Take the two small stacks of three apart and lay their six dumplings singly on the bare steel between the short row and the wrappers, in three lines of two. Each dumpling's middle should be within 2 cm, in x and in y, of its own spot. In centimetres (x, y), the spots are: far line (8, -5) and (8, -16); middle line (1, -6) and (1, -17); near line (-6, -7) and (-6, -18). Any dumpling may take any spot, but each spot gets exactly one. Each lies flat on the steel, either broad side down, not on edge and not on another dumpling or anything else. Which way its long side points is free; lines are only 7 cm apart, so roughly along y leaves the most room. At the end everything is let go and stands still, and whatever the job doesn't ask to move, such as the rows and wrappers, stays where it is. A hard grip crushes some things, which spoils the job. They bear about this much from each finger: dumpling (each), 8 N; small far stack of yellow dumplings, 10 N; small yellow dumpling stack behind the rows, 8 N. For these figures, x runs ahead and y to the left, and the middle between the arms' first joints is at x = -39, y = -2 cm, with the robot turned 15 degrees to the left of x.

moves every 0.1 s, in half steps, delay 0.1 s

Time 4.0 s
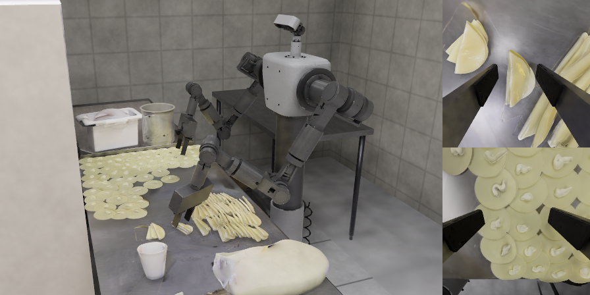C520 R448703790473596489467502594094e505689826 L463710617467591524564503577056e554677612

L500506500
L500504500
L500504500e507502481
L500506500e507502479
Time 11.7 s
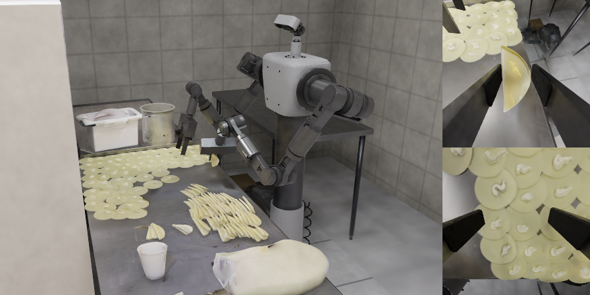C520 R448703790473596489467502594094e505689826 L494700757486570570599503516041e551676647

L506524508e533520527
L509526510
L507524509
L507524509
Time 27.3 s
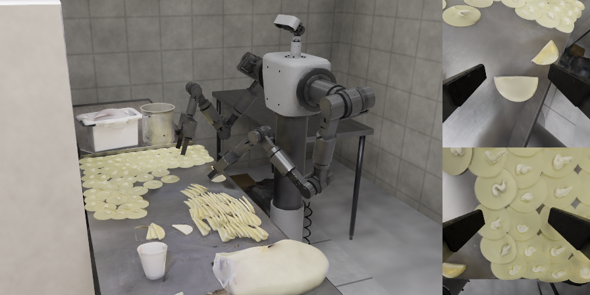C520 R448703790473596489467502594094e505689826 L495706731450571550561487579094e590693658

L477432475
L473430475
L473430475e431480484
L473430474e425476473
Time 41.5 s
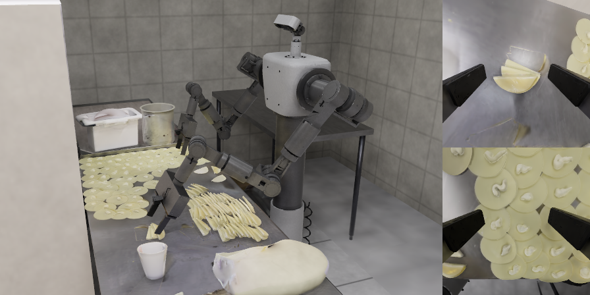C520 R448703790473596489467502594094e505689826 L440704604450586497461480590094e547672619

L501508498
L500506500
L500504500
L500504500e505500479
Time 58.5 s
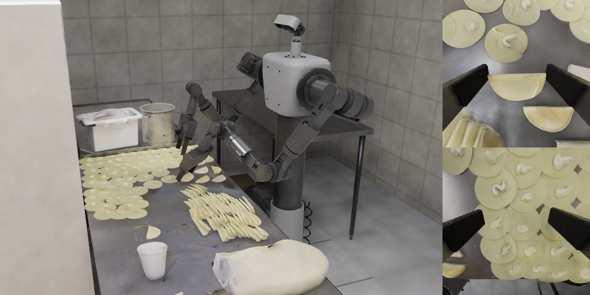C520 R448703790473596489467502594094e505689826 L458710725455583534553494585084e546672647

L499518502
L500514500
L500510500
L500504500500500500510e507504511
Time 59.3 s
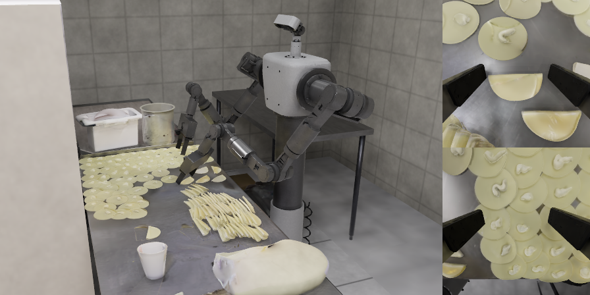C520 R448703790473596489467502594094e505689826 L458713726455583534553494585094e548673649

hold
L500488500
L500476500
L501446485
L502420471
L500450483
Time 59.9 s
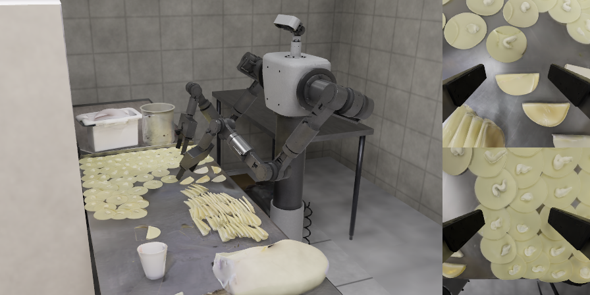C520 R448703790473596489467502594094e505689826 L459708725455583533553495585094e546672648

L499488497
hold
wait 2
L494500492502498501500e501502496
L474496465501494503500e503504491
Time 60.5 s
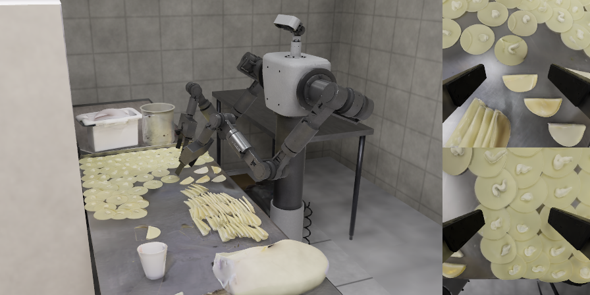C520 R448703790473596489467502594094e505689826 L458701722455583533553495585094e544670647

L451494430503488503500e503506484
L433490396505482504500e505508479
L423490363502478505500e507508475
L420492336502474507500e506508470
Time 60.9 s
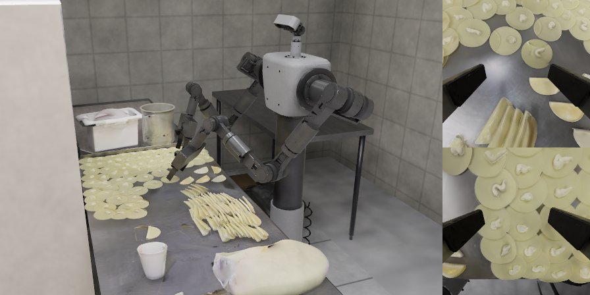C520 R448703790473596489467502594094e505689826 L447700705450581530544494590094e545672643

L427496311502470507500e509510467
L438500291500468506500e511510468
L455504280498466506500e511510470
L473508283496468505500e513508470
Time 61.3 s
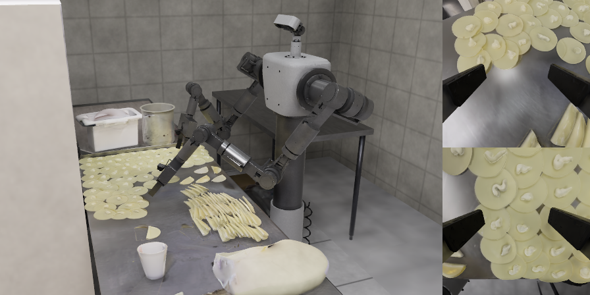C520 R448703790473596489467502594094e505689826 L432699663440578518523495597094e547674637

L490510295497470503500e511508474
L505512313497472501500e510506478
L513512348496478501500e509506482
L517510387497484501500e508506488
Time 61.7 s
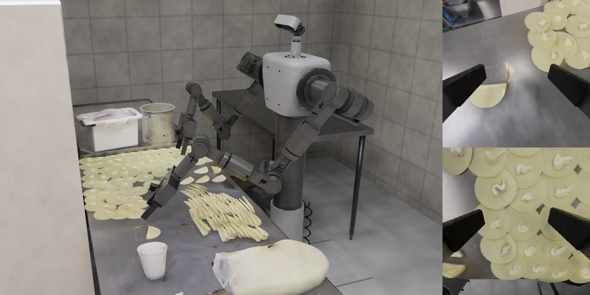C520 R448703790473596489467502594094e505689826 L431702620436577503502498600094e550676632

L513506434497490501500e506504494
L504502476e501502496
L499500496
hold
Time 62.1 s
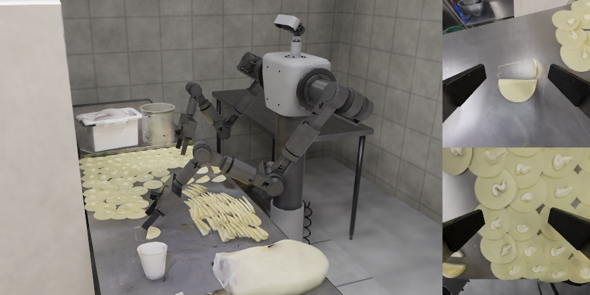C520 R448703790473596489467502594094e505689826 L433703608436577497496501600094e551676630

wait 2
L500512500
L500524500
L502528501e518512462
L500528500e518512449
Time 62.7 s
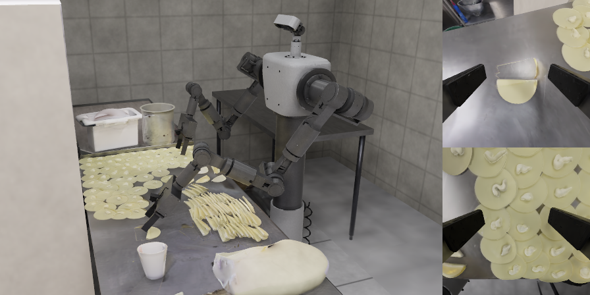C520 R448703790473596489467502594094e505689826 L432705608435576497496501600094e551677630

L501530498
L501528498500498500500
L500518500e511504470
L502514501e510504459
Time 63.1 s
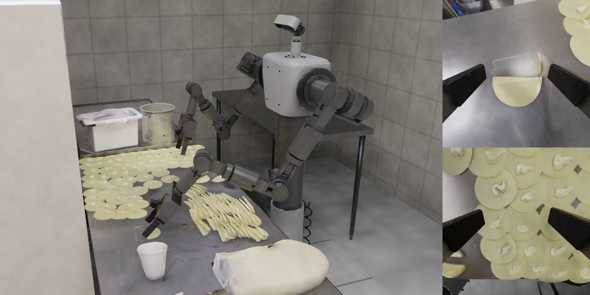C520 R448703790473596489467502594094e505689826 L432711608436576497495500600094e555679623

L501516498
L501512498
L500508500
L500506500500500500488e504498478
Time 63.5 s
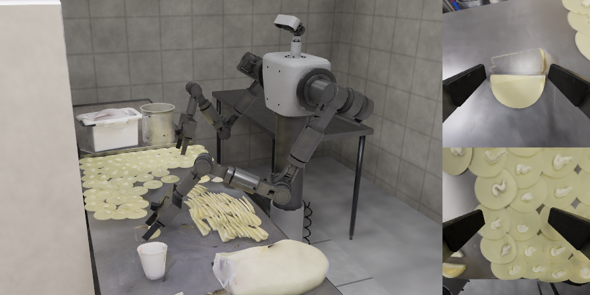C520 R448703790473596489467502594094e505689826 L432714608436576496495500600094e557680619

L500502500500500500488e502498477
hold
hold
hold
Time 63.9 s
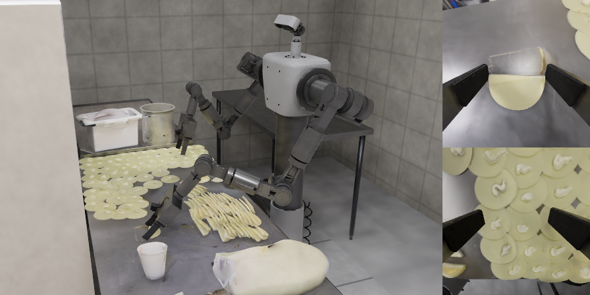C520 R448703790473596489467502594094e505689826 L432714608435576497495500600084e557680616

hold
L500494500
L500488500
L500464500
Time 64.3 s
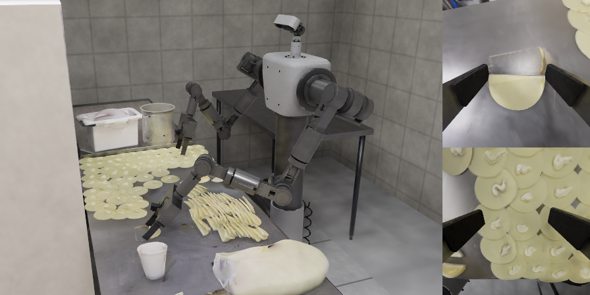C520 R448703790473596489467502594094e505689826 L432714608436576497495500600084e557680616

L500438500e481482474
L498430499e477476469
L500432500
L500462500
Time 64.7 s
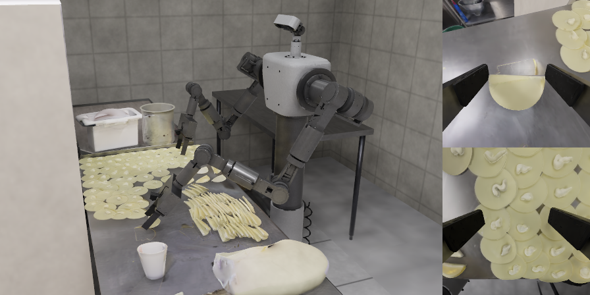C520 R448703790473596489467502594094e505689826 L432702608436576497495500600084e553677613

L498490499
hold
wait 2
L496504522500504500500e499500504
L484514581501514503500e497504520
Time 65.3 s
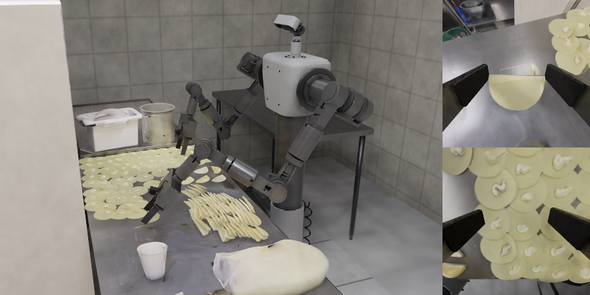C520 R448703790473596489467502594094e505689826 L432698608435576497495500600084e552675612

L474528658502526505500e498508542
L476534731504536508500e498512561
L490532787506544513500e499512574
L515524824509550516500e503512582
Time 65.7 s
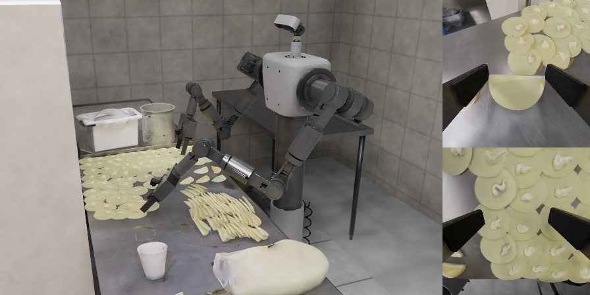C520 R448703790473596489467502594094e505689826 L427704648433573513517499598084e551677622

L544510838512550515500e503508588
L571494828514548515500e503502588
L591480801514548515500e507500581
L594472752514540514500e507498570
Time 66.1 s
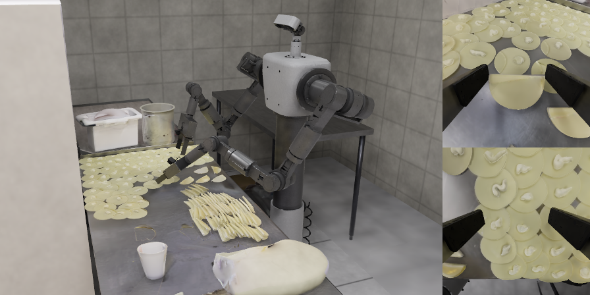C520 R448703790473596489467502594094e505689826 L439705718435562544552494585084e552678639

L580472687513530511500e507496553
L552482610508518507500e504498531
L520494539501506503500e502498511
L504498506
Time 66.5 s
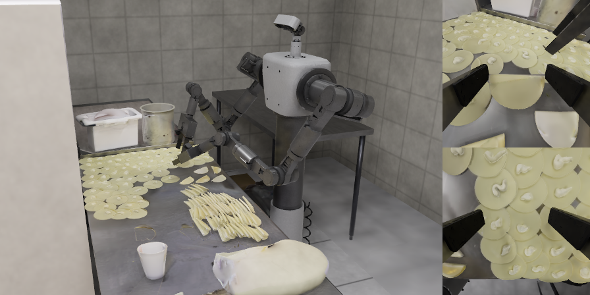C520 R448703790473596489467502594094e505689826 L453700752441554560568493573084e553678650

hold
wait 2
L503512503
L506522506
L507526509
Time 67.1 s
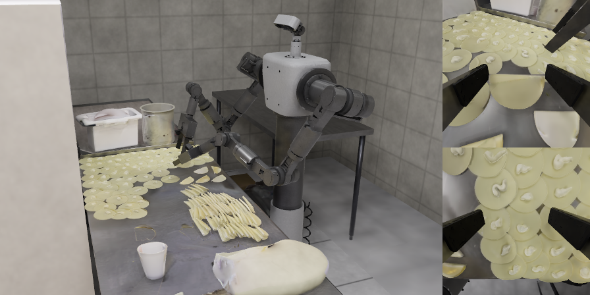C520 R448703790473596489467502594094e505689826 L453702752441554560568493573084e554678650

L507526511e524512521
L509524510e523512519
L509524510
L507526509
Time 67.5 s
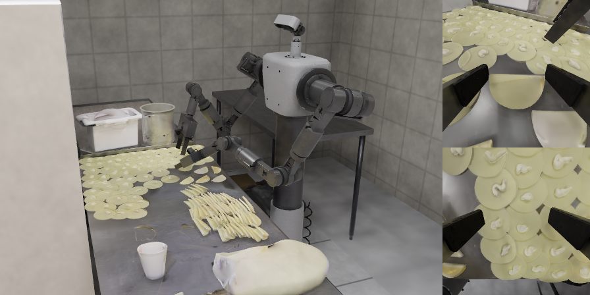C520 R448703790473596489467502594094e505689826 L455707754441554560568493573084e557680653

L504516506
L503512503
L501514503
L500512500
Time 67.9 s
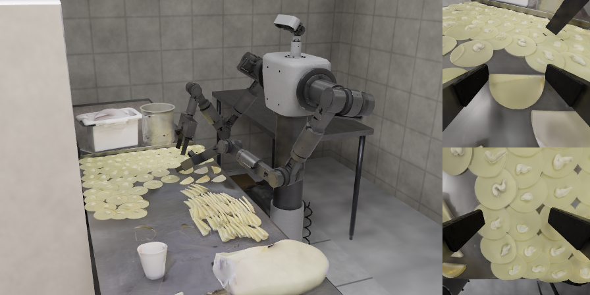C520 R448703790473596489467502594094e505689826 L455711755441554560568493573084e559681654

L500508500
L500504500500500500509
L500502500500500500509
hold
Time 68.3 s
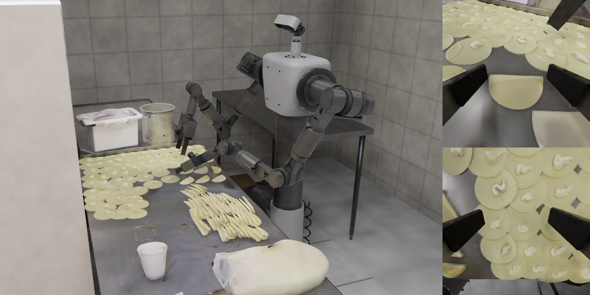C520 R448703790473596489467502594094e505689826 L455712755441554560568493573091e559681654

hold
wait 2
L500488500
L500474500
L520454486
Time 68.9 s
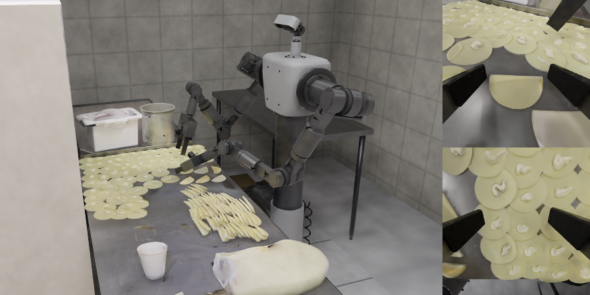C520 R448703790473596489467502594094e505689826 L456711755441554560568493573093e559681653

L542438472
L545432467
L548438466e534520501
L547436468e536518511
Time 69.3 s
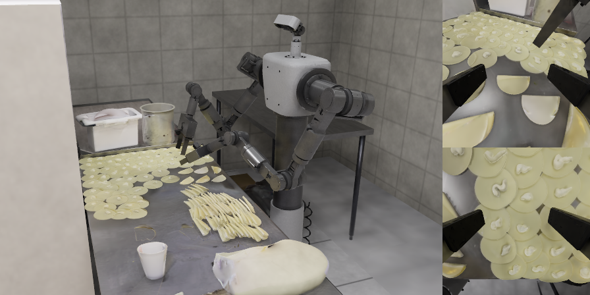C520 R448703790473596489467502594094e505689826 L463697750441554560568494573093e561683650

L549436471
L547432470
L547432468
L526462480e508504507
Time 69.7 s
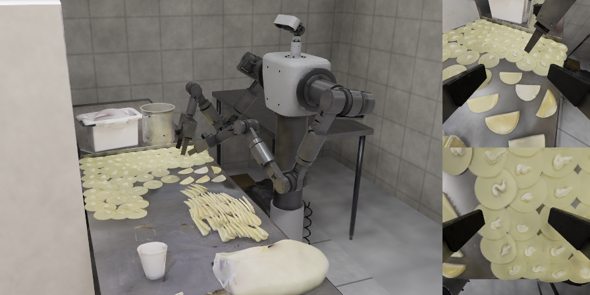C520 R448703790473596489467502594094e505689826 L474683743441554560568493573093e565686650

L506494496
hold
hold
hold
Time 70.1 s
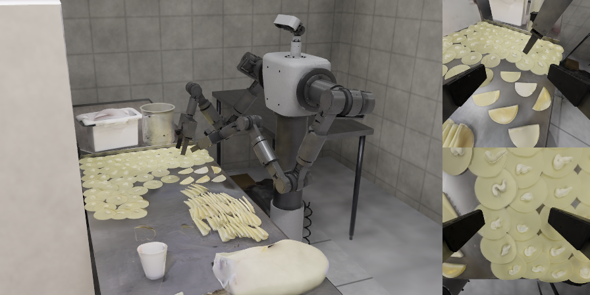C520 R448703790473596489467502594094e505689826 L476679741441554560568493573093e566686651

hold
hold
hold
hold
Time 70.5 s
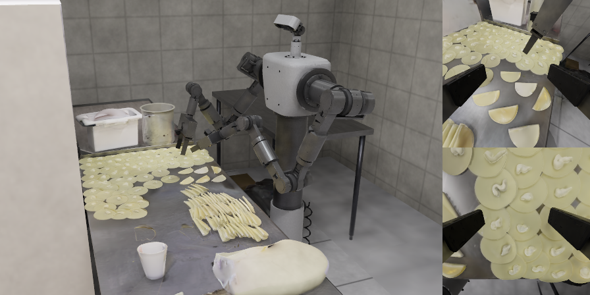C520 R448703790473596489467502594094e505689826 L476679741441554560568493573093e566686651

hold
hold
hold
hold
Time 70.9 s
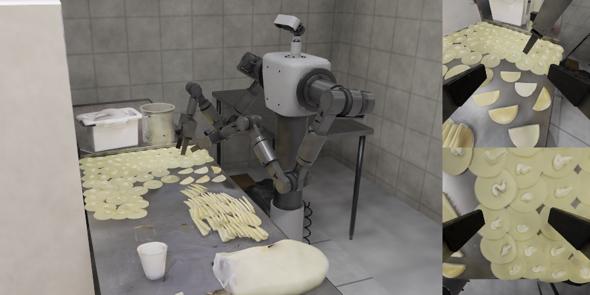C520 R448703790473596489467502594094e505689826 L476679741441554560568493573093e566686651

hold
hold
hold
hold
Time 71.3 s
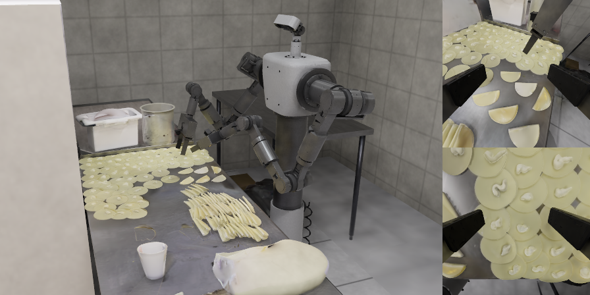C520 R448703790473596489467502594094e505689826 L476680741441554560568493573093e566686651

done
